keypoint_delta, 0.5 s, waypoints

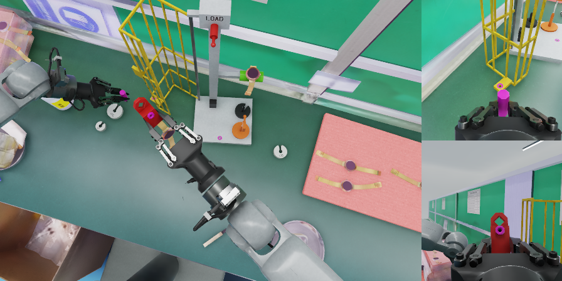R -124 599 197, -69 -7 72, 72 -5 69, 30. L -275 902 368, 70 70 17, 23 0 -97, 17. Camera 997, 0 97 24, 100 0 0

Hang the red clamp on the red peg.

R526502485628441580594443520 L500500500496500516504500484
